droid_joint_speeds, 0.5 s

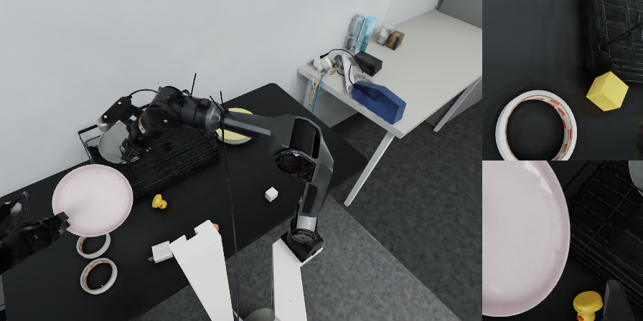R joints 40 95 -94 -6 55 6, 365 -25 294, 51 35 -78, 57 -82 0, 30. L joints 2 78 -46 -51 35 31, 342 207 185, 55 -43 -71, -10 -88 46, 4. Camera -146 18 802, 50 -36 -79, -59 -81 0

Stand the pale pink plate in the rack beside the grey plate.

[0.02, 0.09, -0.14, 0.00, 0.03, -0.04, 0.70, -0.11, -0.04, -0.02, -0.08, -0.13, 0.11, 1.00]
